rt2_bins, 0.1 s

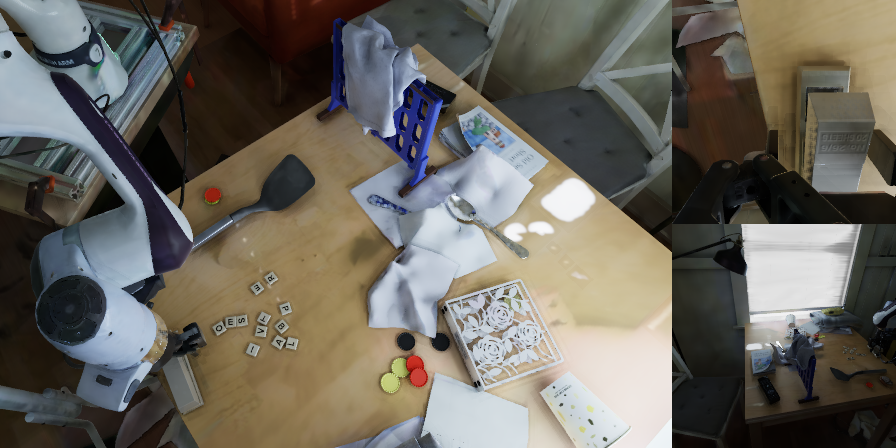R 422 -491 18, -2 2 -100, 72 70 0, 69. Camera 727 -548 820, -13 43 -89, 96 29 0

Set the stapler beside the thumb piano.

0 128 128 127 128 128 128 59
